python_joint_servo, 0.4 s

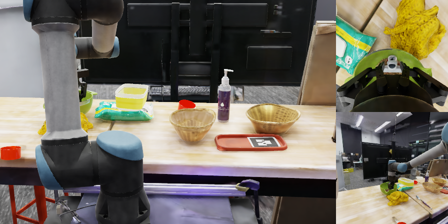R joints -176 -73 103 -120 -90 154, 556 172 61, 0 0 -100, -50 86 0, 49. Camera -909 17 563, 93 -14 -35, -15 -99 0
arm.servo_j([-3.074, -1.272, 1.790, -2.090, -1.570, 2.680])
arm.gripper.move(0.049)

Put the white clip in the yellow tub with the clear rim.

arm.servo_j([-3.076, -1.259, 1.803, -2.117, -1.570, 2.678])
arm.gripper.move(0.009)
